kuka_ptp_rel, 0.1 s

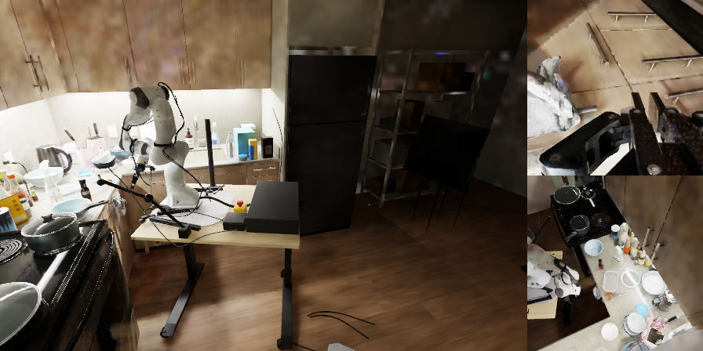R joints -24 3 -4 -157 62 142 -109, 348 -96 32, 24 46 -85, -47 82 32, 13. Camera -669 1399 792, 8 -92 -39, -100 -9 0

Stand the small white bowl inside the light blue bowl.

PTP_REL {A1 -0.76, A2 0.19, A3 -0.86, A4 3.22, A5 -6.37, A6 -0.90, A7 4.38}
GRIP(17.9)
